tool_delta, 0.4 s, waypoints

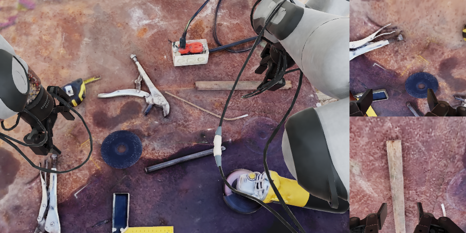R 239 913 593, -30 95 1, 0 1 -100, 52. L -257 825 379, 26 96 -10, 22 4 97, 88. Camera 968, 0 89 46, 100 0 0

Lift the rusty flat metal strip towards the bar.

R502491507499499501501 L490501492496495503501
